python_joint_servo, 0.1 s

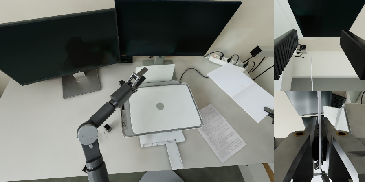R joints -102 64 112 -102 115 64 15, 523 -321 266, 65 76 0, -7 6 -100, 3. L joints -110 -102 78 -99 -59 61 -29, 708 226 305, 73 -68 0, -1 0 100, 56. Camera 364 306 770, 48 -8 -87, -6 -100 6
right.servo_j([-1.781, 1.109, 1.960, -1.784, 2.008, 1.119, 0.269])
right.gripper.move(0.003)
left.servo_j([-1.913, -1.774, 1.361, -1.729, -1.021, 1.072, -0.507])
left.gripper.move(0.056)

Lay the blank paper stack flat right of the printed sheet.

right.servo_j([-1.879, 1.101, 2.125, -1.799, 2.048, 1.220, 0.241])
right.gripper.move(0.000)
left.gripper.move(0.059)
